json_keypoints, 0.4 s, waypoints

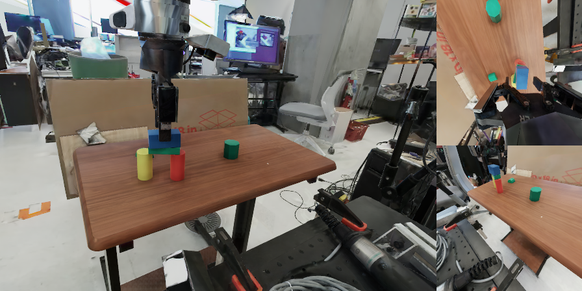R 537 175 105, 0 0 -100, -98 20 0, 64. Camera 116 310 274, 78 -49 -40, -50 -86 9
{"arm": {"points": [537.4, 175.6, 225.4, 578.5, 167.2, 105.4, 496.5, 183.7, 105.3]}}

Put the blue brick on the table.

{"arm": {"points": [534.6, 173.8, 216.2, 568.1, 166.9, 96.2, 501.0, 180.5, 96.2]}}
